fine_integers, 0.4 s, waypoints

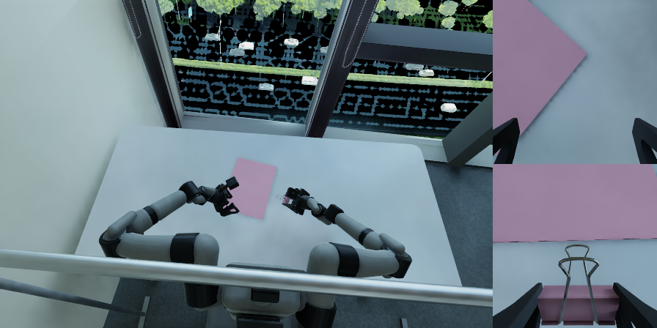R 437 -118 81, 37 69 -62, 93 -31 22, 50. L 364 117 149, 8 -65 -75, -86 -43 28, 82. Camera -108 45 1259, 52 2 -85, 8 -100 2
43715,-11799,8071,-19944,-16020,-11425,5015,36395,11738,14905,21928,-12131,5532,8237

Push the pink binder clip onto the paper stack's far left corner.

44220,-7933,9403,-19339,-16497,-13008,3943,38882,9480,14551,21030,-8646,7020,7546
